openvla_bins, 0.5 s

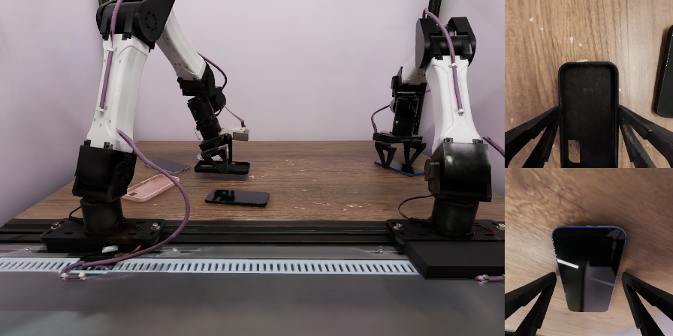R 446 -13 935, -2 96 28, 93 -8 37, 88. L -74 -9 858, 37 88 29, -9 35 -93, 75. Camera 303, 0 -95 -32

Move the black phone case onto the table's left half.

128 128 128 128 128 128 255 128 132 129 129 127 128 189
